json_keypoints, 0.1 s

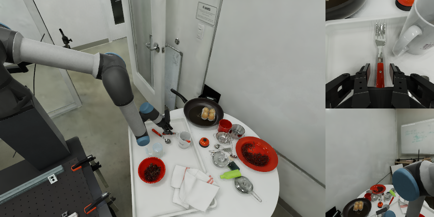R 665 -132 47, 46 -33 -82, -58 -82 1, 36. Camera 175 -684 1019, 42 56 -71, 80 -60 0
{"arm": {"points": [609.5, -92.3, 145.4, 681.2, -109.4, 46.7, 648.8, -155.1, 47.0]}}

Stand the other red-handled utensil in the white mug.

{"arm": {"points": [611.9, -94.8, 131.4, 683.5, -111.9, 32.5, 650.9, -157.9, 32.9]}}
